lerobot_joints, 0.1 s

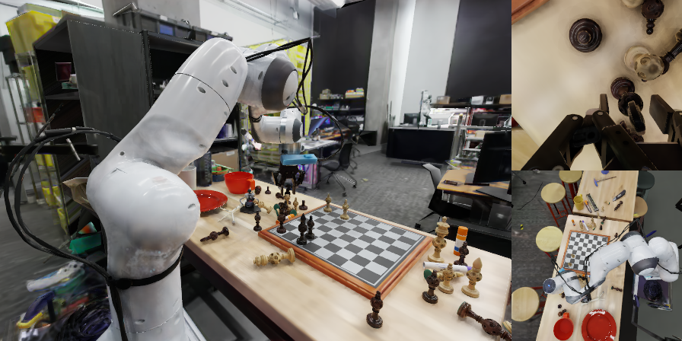R joints 2 38 26 -87 -18 122 -28, 653 265 51, 0 0 -100, -87 50 0, 45. Camera -97 -389 391, 64 73 -24, 75 -66 0
{"j1.pos": 1.7, "j2.pos": 38.4, "j3.pos": 25.6, "j4.pos": -87.5, "j5.pos": -18.0, "j6.pos": 122.1, "j7.pos": -27.9, "grip.pos": 54}

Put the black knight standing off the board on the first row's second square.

{"j1.pos": 1.6, "j2.pos": 38.4, "j3.pos": 25.6, "j4.pos": -87.5, "j5.pos": -17.8, "j6.pos": 122.1, "j7.pos": -28.0, "grip.pos": 49}
